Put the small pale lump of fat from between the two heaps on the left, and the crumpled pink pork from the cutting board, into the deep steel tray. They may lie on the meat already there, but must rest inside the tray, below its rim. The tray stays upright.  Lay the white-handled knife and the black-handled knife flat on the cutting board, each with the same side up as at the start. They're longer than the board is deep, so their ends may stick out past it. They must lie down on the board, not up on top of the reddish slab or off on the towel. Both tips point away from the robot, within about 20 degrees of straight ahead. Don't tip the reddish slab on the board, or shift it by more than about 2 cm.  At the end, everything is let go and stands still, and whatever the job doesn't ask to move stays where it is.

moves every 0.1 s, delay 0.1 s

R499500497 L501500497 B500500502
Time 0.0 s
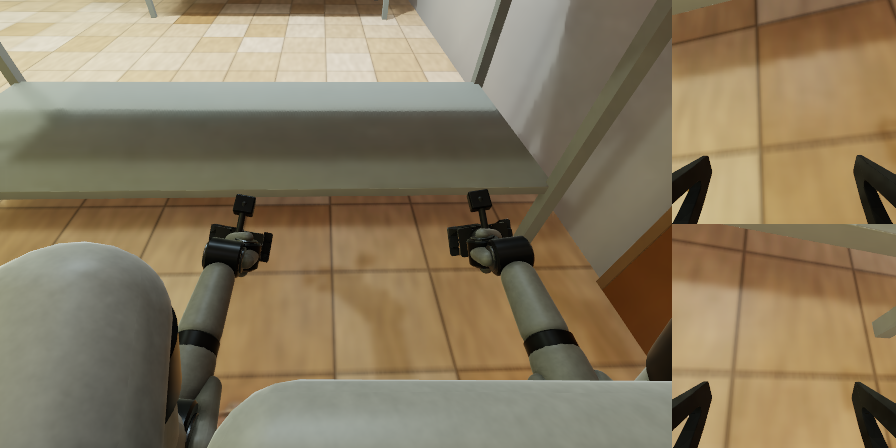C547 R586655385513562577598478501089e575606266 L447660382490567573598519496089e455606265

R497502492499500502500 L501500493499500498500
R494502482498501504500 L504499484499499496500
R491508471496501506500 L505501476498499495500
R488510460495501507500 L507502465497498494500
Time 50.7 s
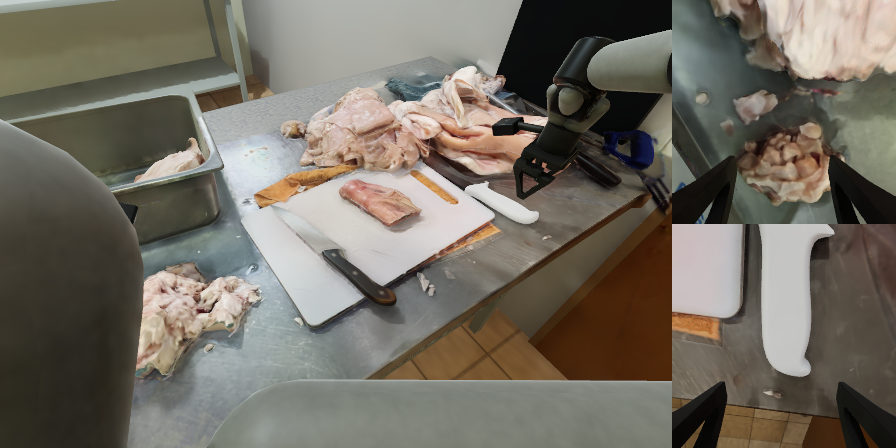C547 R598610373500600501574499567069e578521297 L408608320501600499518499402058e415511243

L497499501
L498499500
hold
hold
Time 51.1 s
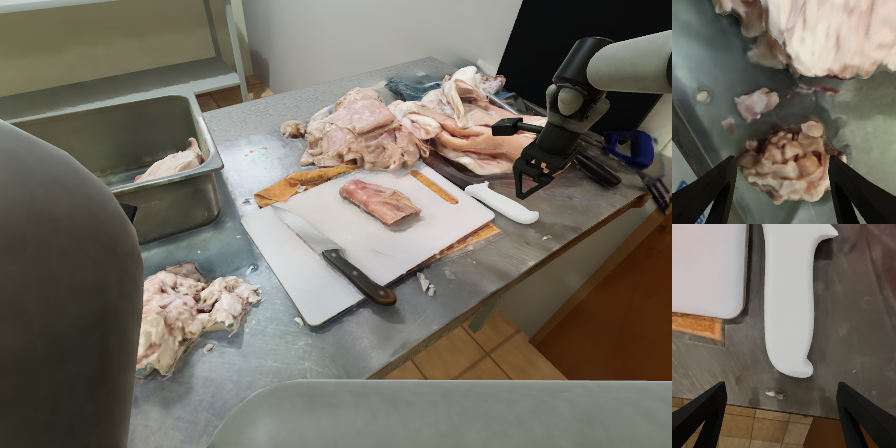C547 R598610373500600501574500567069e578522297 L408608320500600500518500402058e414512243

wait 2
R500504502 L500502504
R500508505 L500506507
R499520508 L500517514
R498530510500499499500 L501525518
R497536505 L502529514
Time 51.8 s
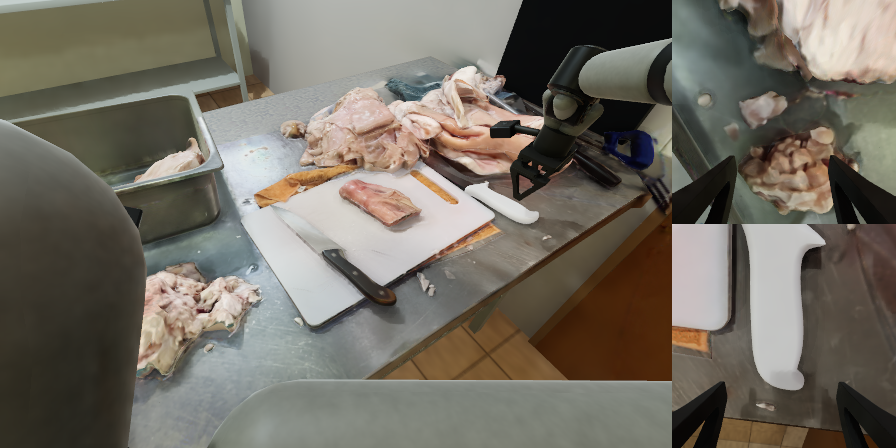C547 R599614376500600502574498567069e575526300 L407613323499600499519499402058e413515246

R495536500 L504531506
R498524499 L501523501
R501514500 L500514500
R502505502501500499460 L500505500
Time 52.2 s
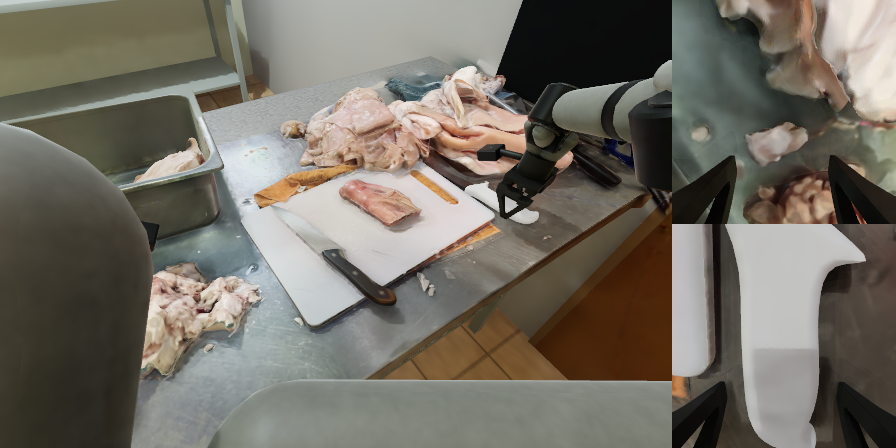C547 R597627376499600499573501568069e571535303 L408624326500600499519499402058e412521252

R502499503501500499460
R501497502501500499460
R501498502501500499460
R502498501501500500460
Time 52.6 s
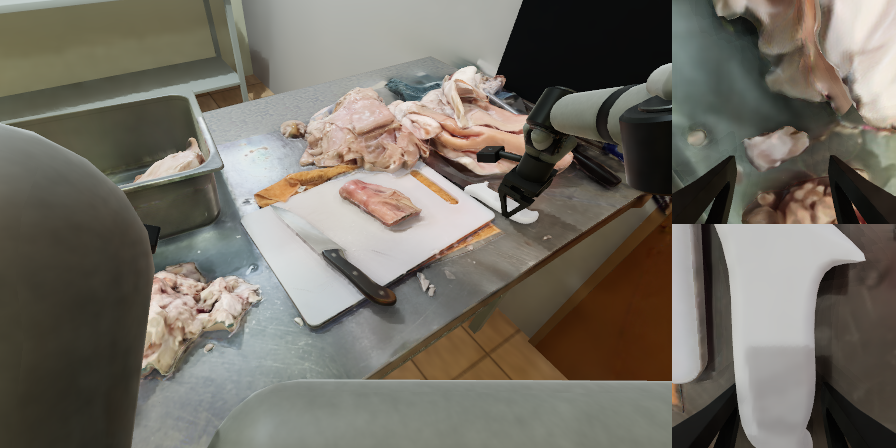C547 R597628376500600500573500568049e571536303 L408625326500600499519499402058e412522253

R502497501501500500460
R502497502
R502499501
R500499500
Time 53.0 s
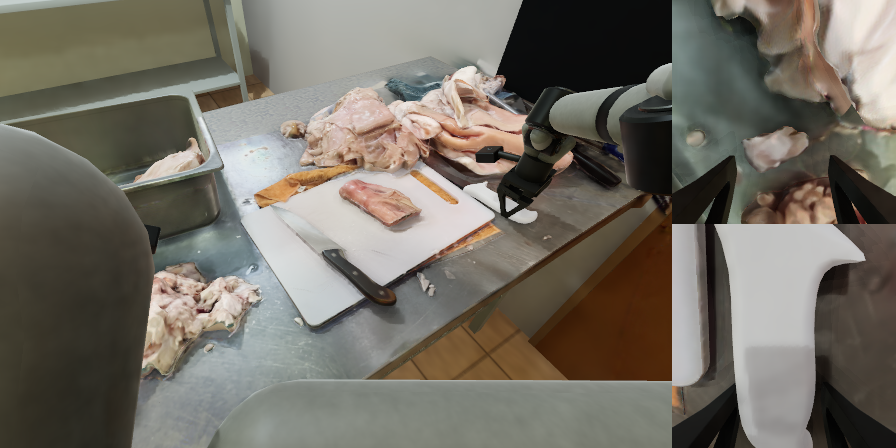C547 R597628376500600500573500568049e571536303 L408625326500600499519499402058e412522253

R501498500
hold
hold
hold
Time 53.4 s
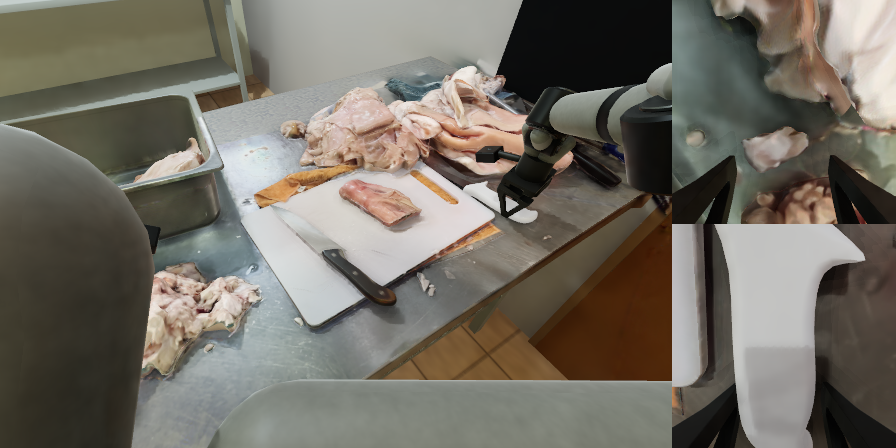C547 R597628377500600501573499569049e571536303 L408625326500600499519499402058e412522253

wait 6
L500501502
L500503504
L500506503
L500507500
L500507499
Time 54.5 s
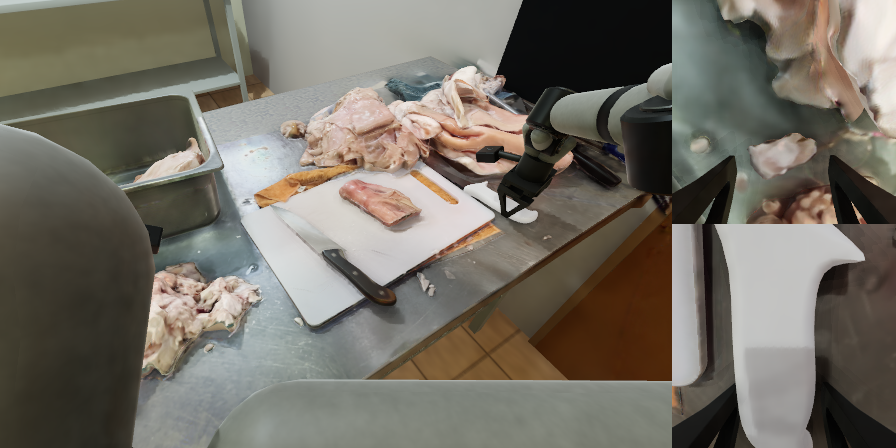C547 R597628377500600501573499568049e571536303 L408627327500600499518499402058e412524254

L500506500
L500505499
L499505499
L499508499
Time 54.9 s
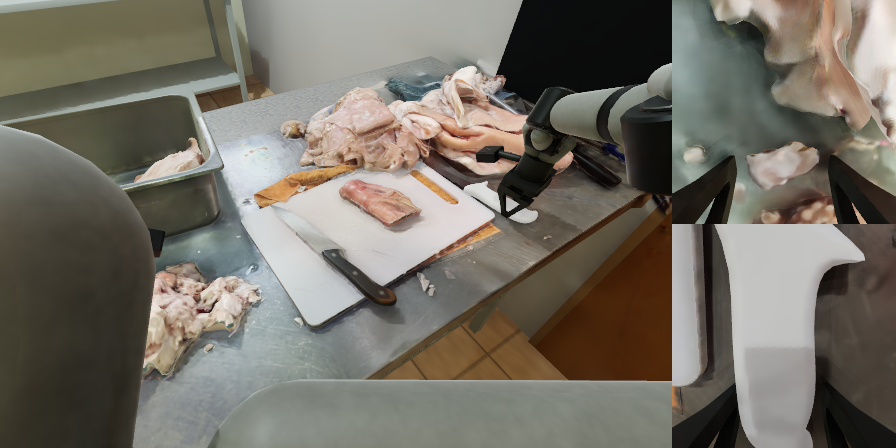C547 R597628377500600501573499568049e571536303 L408628327500600499518499402057e412525254

L500500500
L500500500
hold
L500499498
L500499498
L500499498500500500495
L500499498500500500495
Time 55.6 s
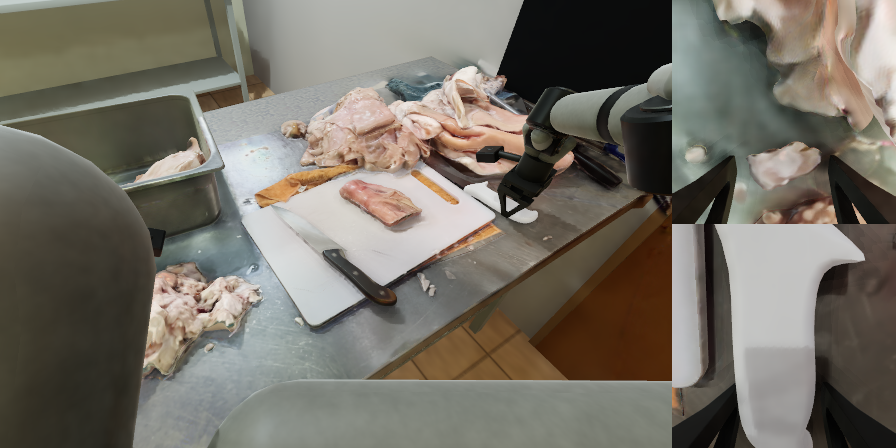C547 R597628377500600501573499568049e571536303 L408628328500600500518500402057e411525255

L500499499500500500492
L501498499500500500492
L501498499500500500492
L500498500500500500492
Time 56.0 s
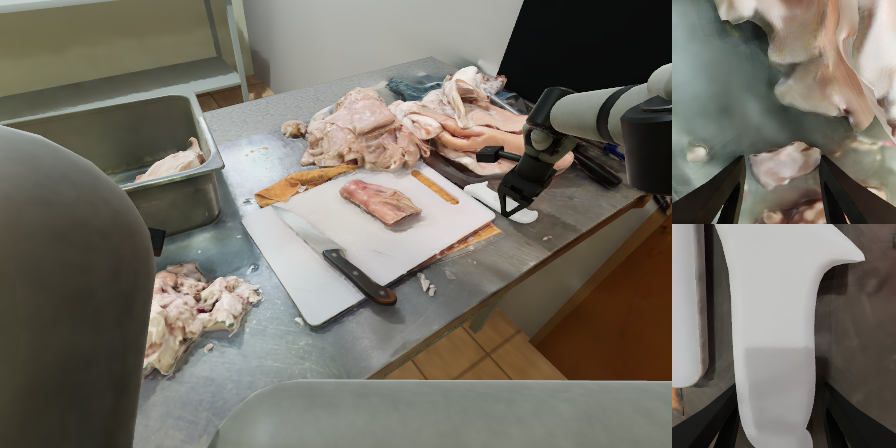C547 R597628377500600501573499568049e571536303 L408628328500600500518500402045e411525255

L500498500500500500492
L500499500500500500492
L500499500500500500492
L500498500500500500495
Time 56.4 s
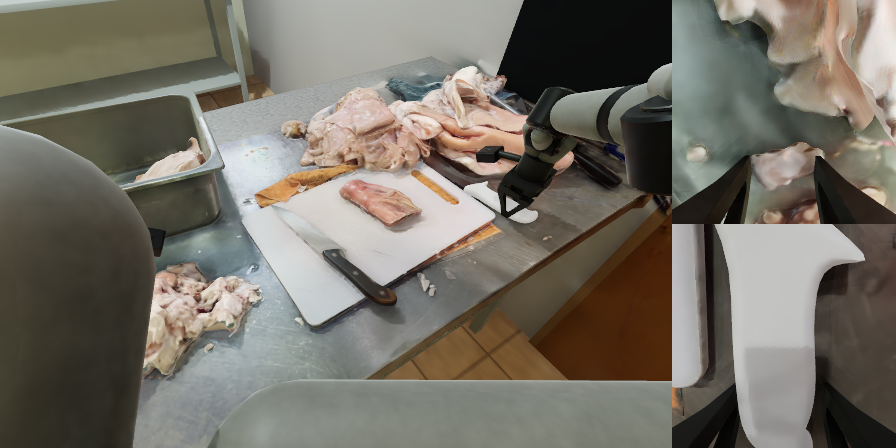C547 R597628377500600501573499568049e571536303 L408628328500600500518500402039e411525255

L500498500500500500506
hold
hold
hold
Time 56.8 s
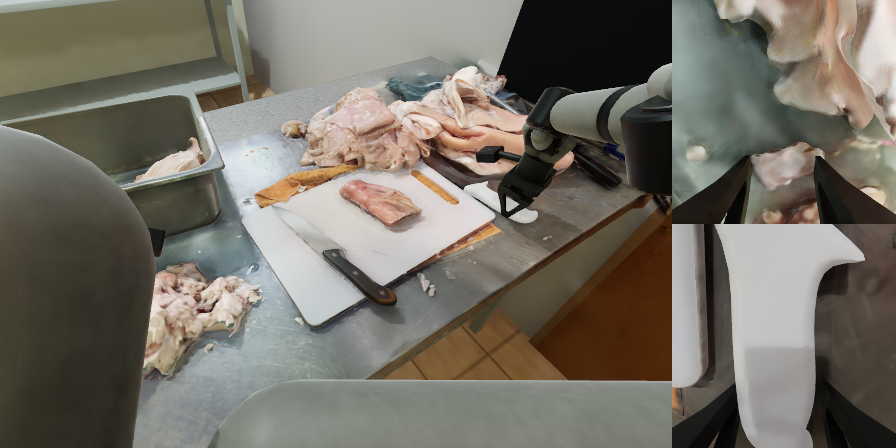C547 R597628377500600501573499568049e571536303 L408628328500600500518500402039e412525254

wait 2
R500494500 L500495500
R499490500 L500490500
R500476501 L500479499
R501464502 L499468500
R494452498 L498453500
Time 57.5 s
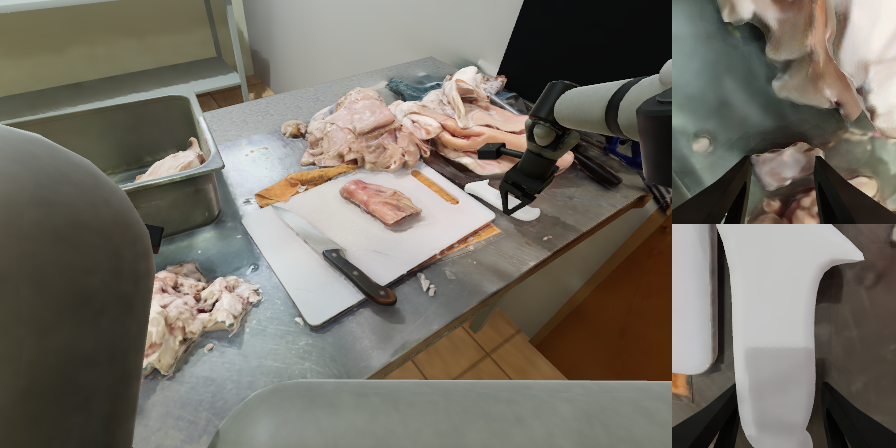C547 R597624376500600500573500569049e573532302 L408624327500600500518500402039e412522253

R487445493 L498445500
R471459482501500500490 L498439502501500501500
R456477473500500501490 L496432508504500502500
R445494465498499503490 L498435505503500501500
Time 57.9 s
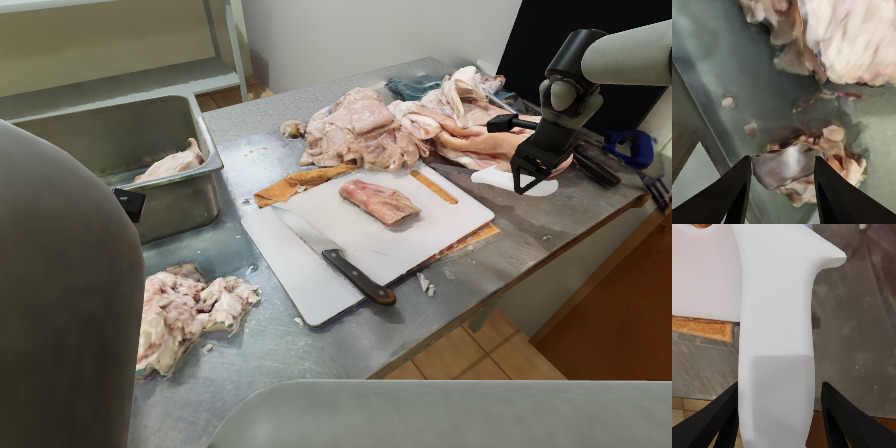C547 R594607371503600502575496565050e579518296 L408604327499600500518500402039e414514246

R438502462497498505490 L501442502502500500500
R433504461497497506460e513490490 L508453518502501500500
R432503461497496505460e511495493 L514461535503501501500
R440500468498498503460 L521482547
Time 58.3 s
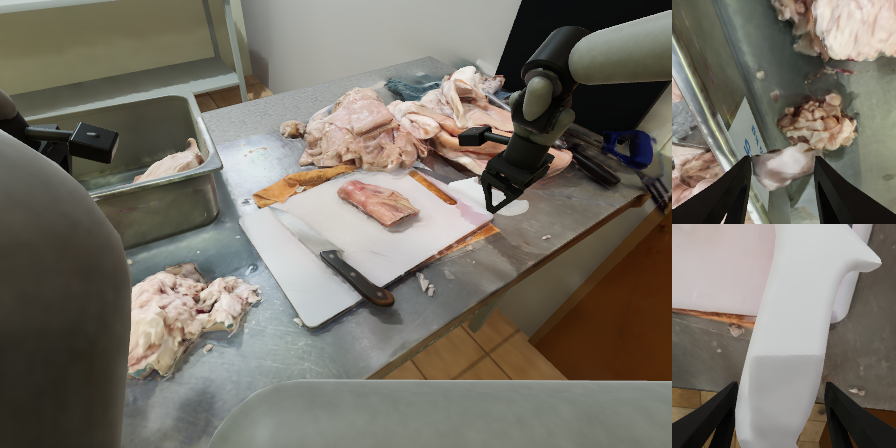C547 R575607356501600500576499565054e583511290 L409583332498600504519504402039e415509243

R439500473498499504460 L520496550501501500500
R440498481 L521501552501501500500
R446499486500500500490 L522504551501500500500
R442499490 L523504552
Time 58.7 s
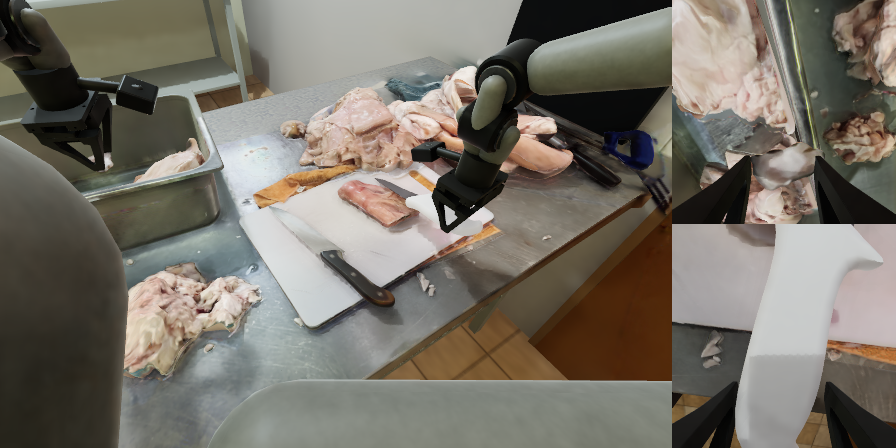C547 R551607346497600499576503565054e582511291 L416578353496600508518509402039e414517258

R440501490499499500490 L524504552501501499500
R448514492 L521517544
R456528492499499501490 L519529535
R475537492 L511535517
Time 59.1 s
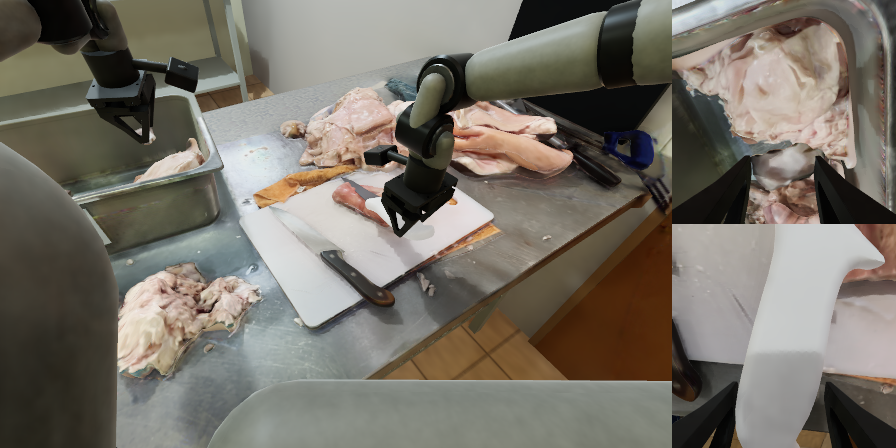C547 R532609345498600500577502564054e573514296 L423581372495599511518512402039e418528275

R488537492e483513509 L506534505
R497525496e485503504 L500522500
R497513499 L499514501e502498501
R494502502500499502460 L498508500e502495501
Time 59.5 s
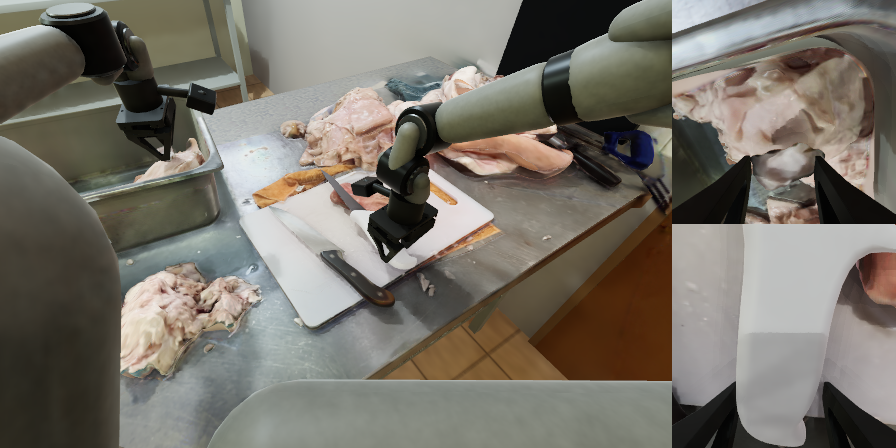C547 R529623342498600497577503564051e568519300 L425593375496600509518510402039e420534279

R495500501500499502460 L500502500
R498499501501499501460 L501494503
R498499501 L501496503
R498499501 L501497502
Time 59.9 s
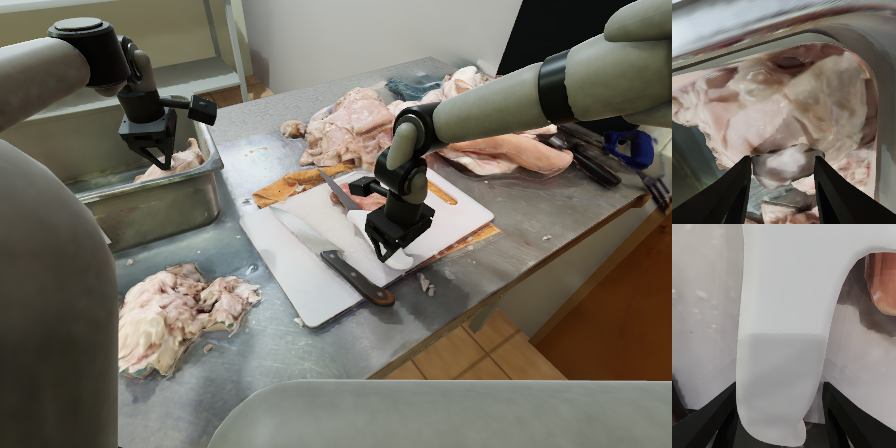C547 R528623342497600497577505564051e567519300 L424596374496600507518508402039e420534280

R498499501 L501497502
L500497501
hold
hold
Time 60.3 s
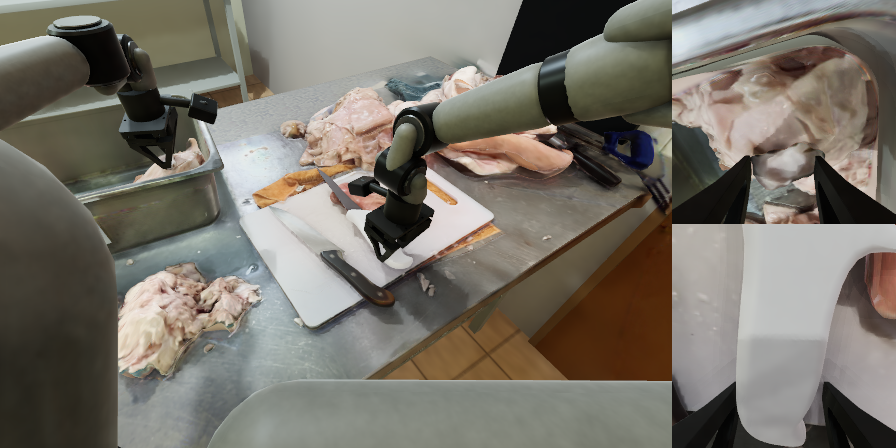C547 R527623342496600498576504564051e567519300 L425595374496600508518508402039e421533280

hold
R499498499
R499497499
R497496498500497500490
R495493497500495500490e489487497
R496496497500494499490e487487497
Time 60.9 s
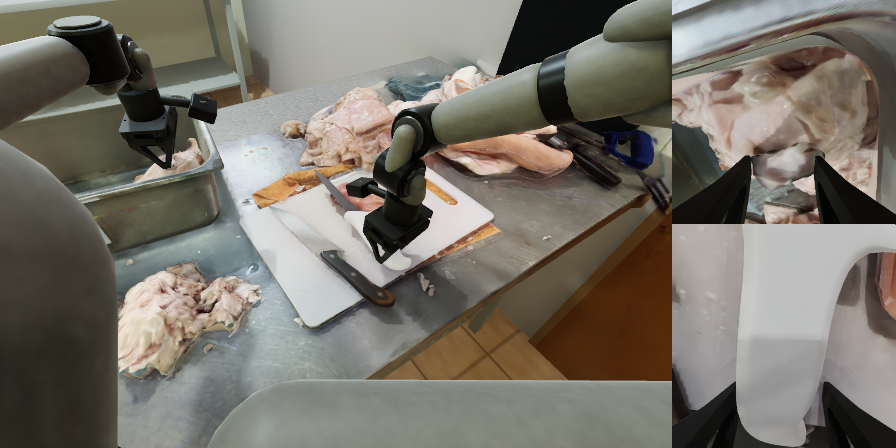C547 R527623341496600497575505566051e567519300 L425595374496600508518508402039e421533280

R495498499501494499490
R494500499501496500490
R497500500
hold
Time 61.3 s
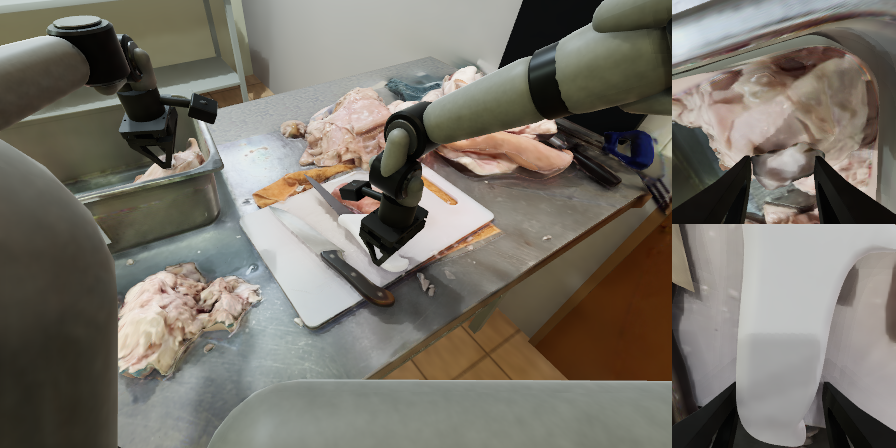C547 R525623340496600497570505571051e564517299 L425595374496600508518508402039e421533280

hold
hold
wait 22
R500500500498499498490 L500502500
R501501501496499495490 L500505500
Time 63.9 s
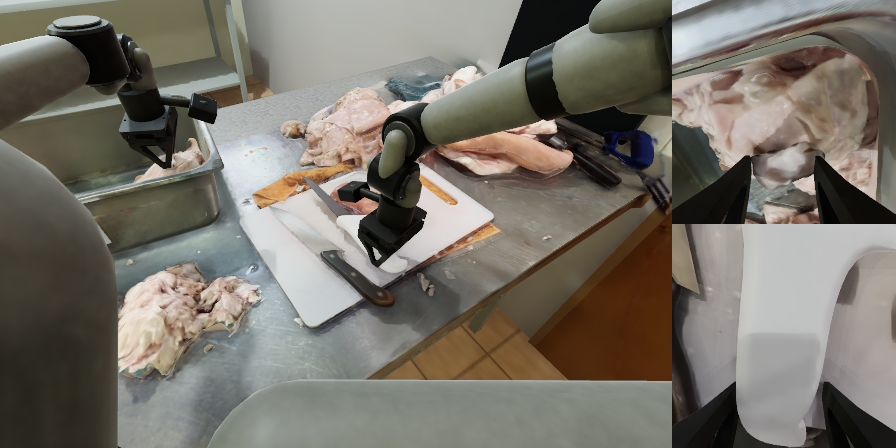C547 R525623340497600497570504571051e563517300 L425595374496600508518509402039e421533280

R501501500496499493490 L500507500
R498502497496499496490 L500508500
R498501496497499498490 L500509499
R500500498 L500510498
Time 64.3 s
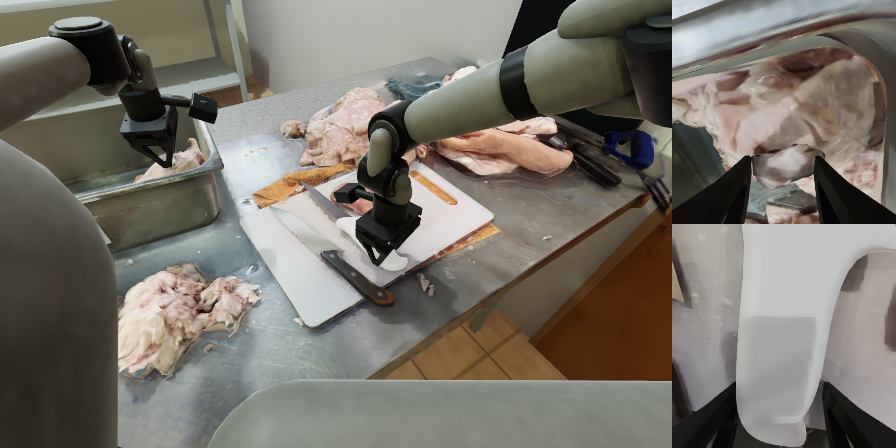C547 R525624341504600494569501572051e559519301 L425596375496599509518510402039e421534280

R501499498e492495499 L500510498
R500498498e492494498 L500511499
R500500500500500500490 L500500500500500500500
R500500500 L500500500
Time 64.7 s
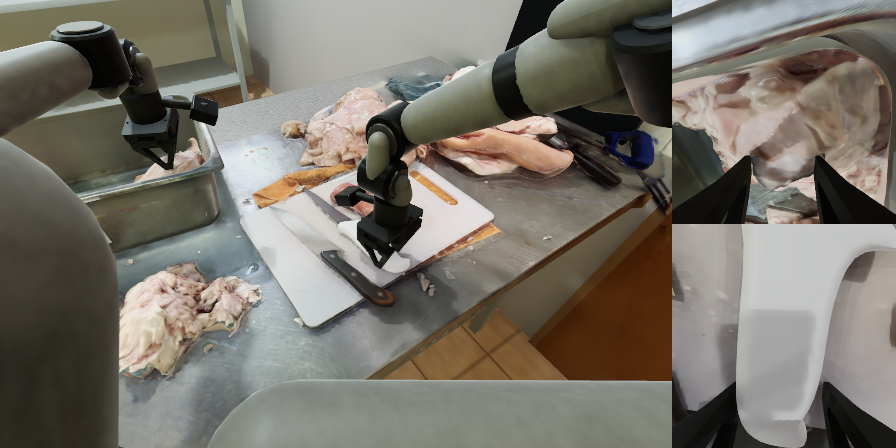C547 R526624341506600493569501573051e557518301 L425597375497599510518510402039e421534280

hold
hold
R501499500500500500515 L500501499500500500514
R501499500500500500515 L500501499500500500513
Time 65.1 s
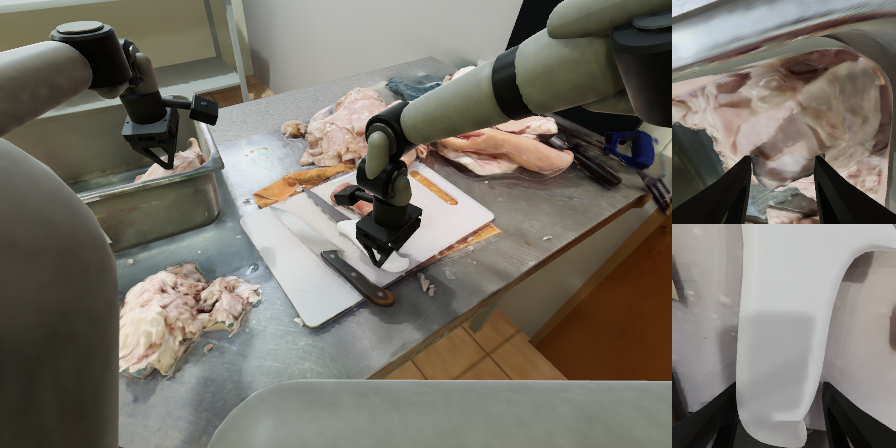C547 R526624341506600494569501573051e557518301 L425597376497599510518511402041e421534280

R500499499500500500514 L500502499499500500509
L500502498
L501501498
hold
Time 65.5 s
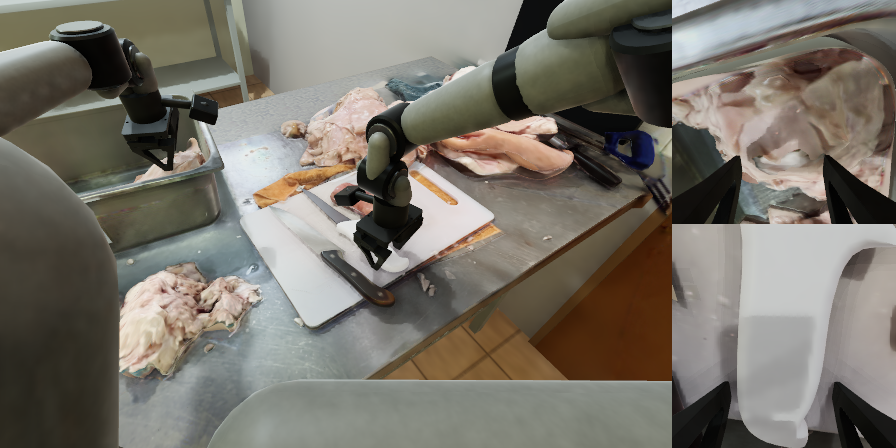C547 R526625341505600494569501572064e557518301 L425597376497599511518511402051e421534280

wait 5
R500494500 L500496500
R500489500 L500492500
R500476501 L500482500
R501466501 L500473500
R503452503499501501500 L499462501
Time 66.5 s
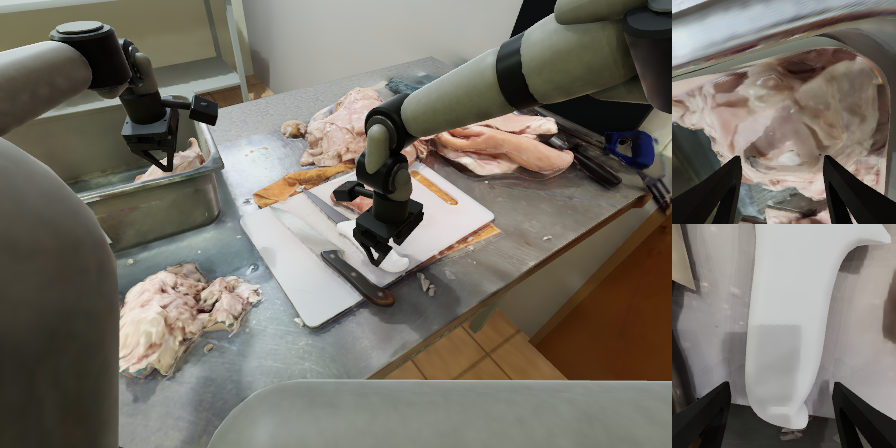C547 R525620341506600494568500573064e557514299 L425596375497600509518510402051e421534280

R505446503499502503500 L500455502
R511455507500503507500 L501459502
R517468510500504509500 L501464503e505478498
R517482507499504507500 L501475501e505481499
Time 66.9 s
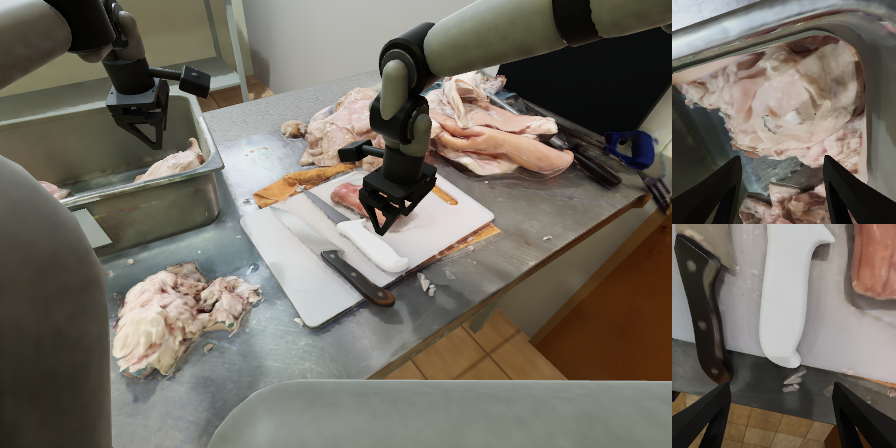C547 R526602342498600494570506572064e561504293 L425583375496600509518509402051e421529279

R512489505499503505500 L499480502
R503494502499501503500e510501500 L501487503
R499496500e506502501 L500493501
R502499498 L500495501
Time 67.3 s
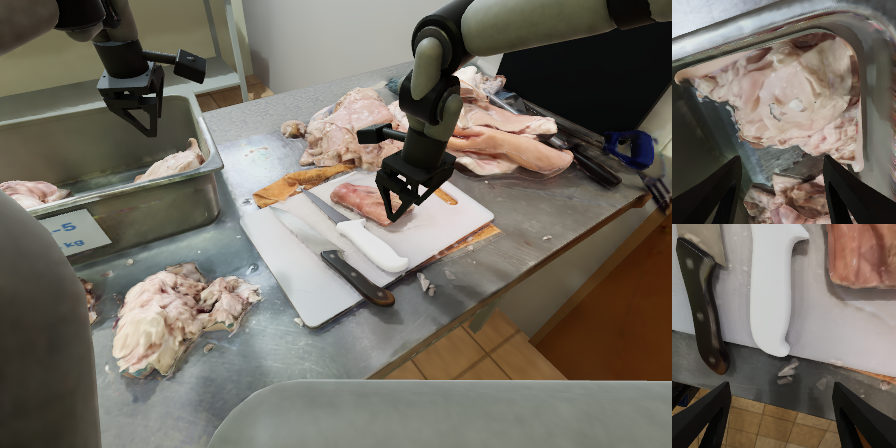C547 R529598344491599493571511569064e566503292 L424579375496599510518510402051e422525279

R505501498 L500495501
R505500500 L500495500
R504500500 L501495500
R503500500 L501496500
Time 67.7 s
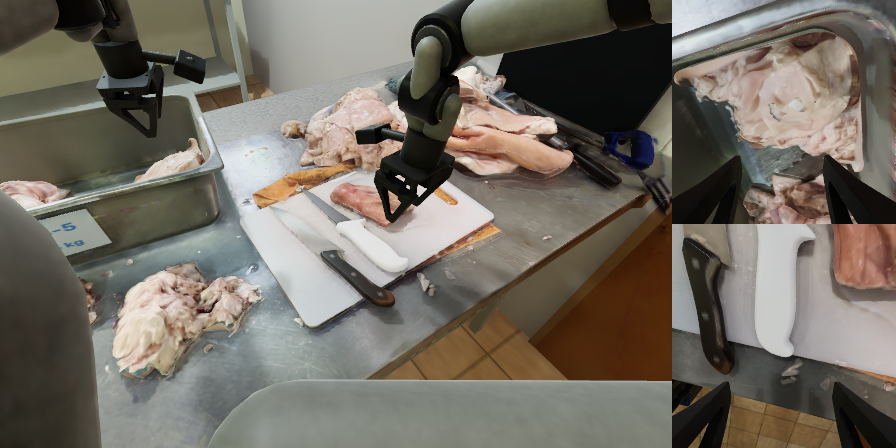C547 R529598344491599492571512569064e567503292 L424579375496599509518510402051e422525279

R502499500 L501496501
R501499501 L500496501
R501499500 L500497501
L500498500
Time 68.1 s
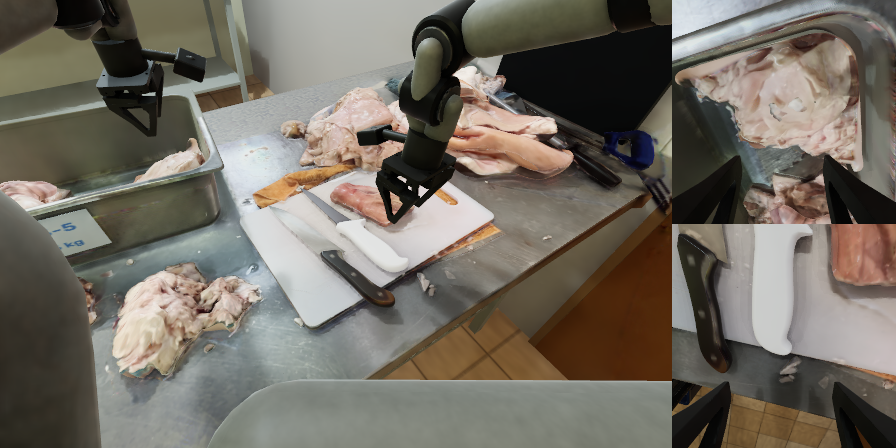C547 R530598344491599492571512569064e567503292 L424578375496599509518510402051e422525279

hold
R500498501
hold
R497499503
R494500505500498500500
R486501513502497499485
R475503515501495500485
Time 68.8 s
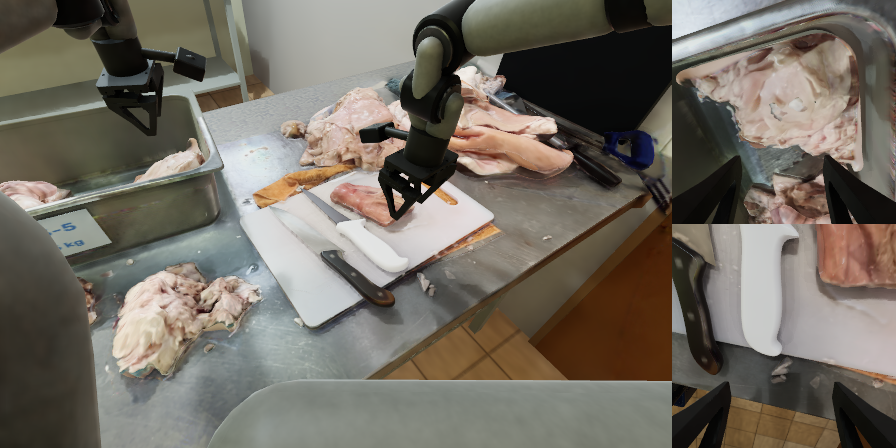C547 R531598346493600494571509569061e565505293 L424578375496599510518510402051e422525279

R466506523502493499472
R461508527502492498482
R457510528502491498472
R455511527502491499483
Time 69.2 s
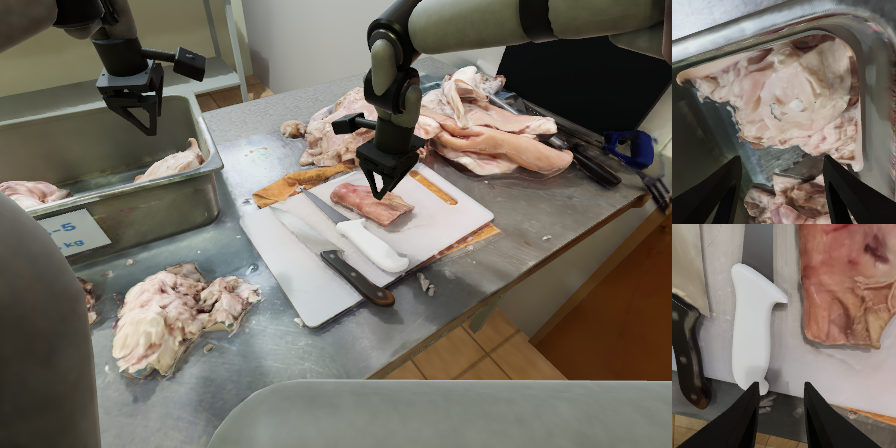C547 R521600358497600499566502575024e554511298 L424578375496599510518510402051e422525279

R461518524501493499480
R465524520500494499491
R472528511499496501500
R477528505498497502500
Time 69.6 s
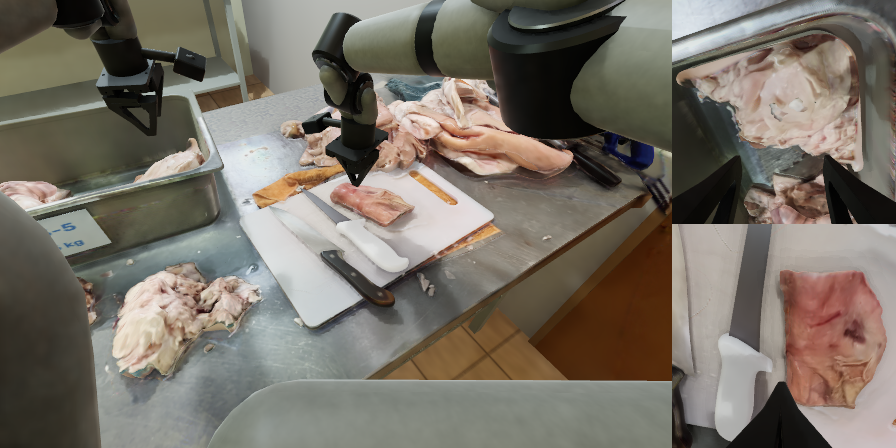C547 R511607370502600503560497580000e536522301 L424578375496599510518510402051e422525279

R484520501498498502500
R488512500e491510500
R489505497499498503500e498503501
R493501497
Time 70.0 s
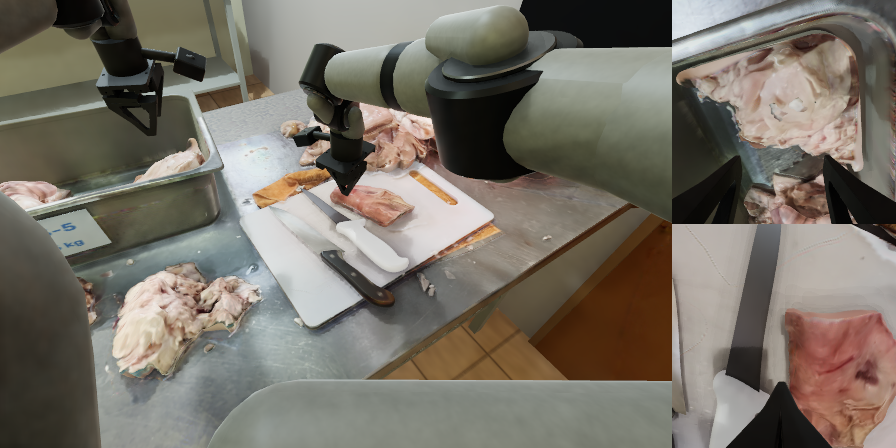C547 R507614372501600502559498581000e529529300 L424578375496599510518510402051e422525279

R495499499
R493497500
R493498499
R493498499
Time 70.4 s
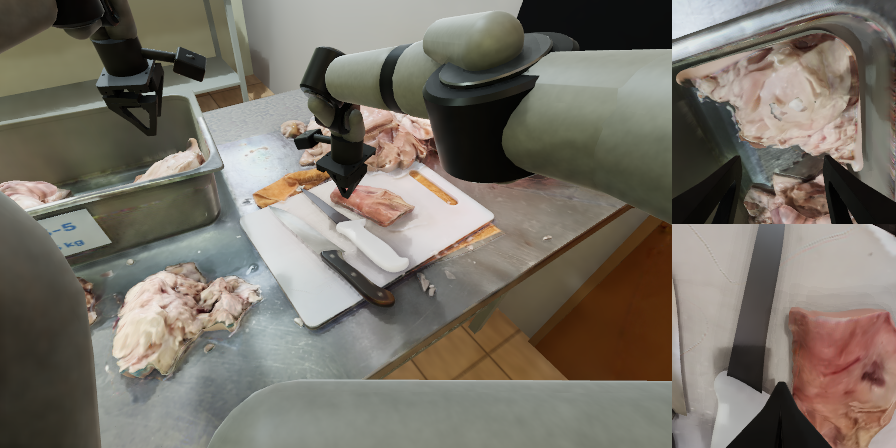C547 R507615371501600501559498581000e528530300 L424578375496599510518510402051e422525279

R495498499
R496498499
R498498500
R498499499
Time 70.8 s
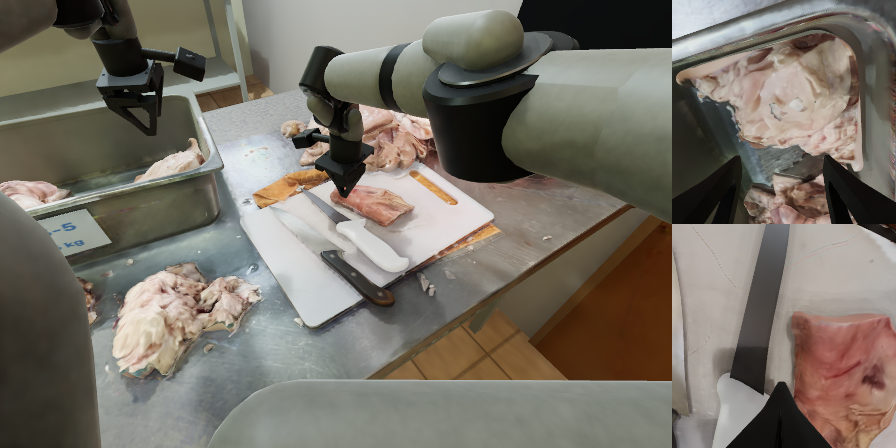C547 R506614371500600501559499581000e528529300 L424578375496599510518510402051e422525279

R498499499
hold
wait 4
R501501499
R502504498500501499500
